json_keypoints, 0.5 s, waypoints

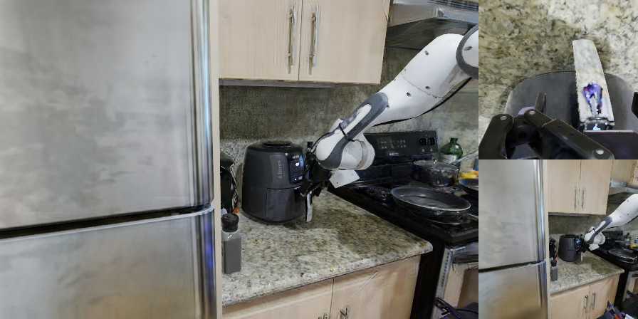R 598 59 134, 39 10 -92, -25 97 0, 88. Camera -158 665 497, 90 -37 -22, -38 -93 0
{"arm": {"points": [550.9, 47.5, 243.9, 611.0, 7.3, 134.1, 584.1, 111.5, 133.9]}}

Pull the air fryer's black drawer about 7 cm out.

{"arm": {"points": [556.7, 51.1, 236.2, 617.3, 11.4, 126.5, 590.1, 115.5, 126.5]}}
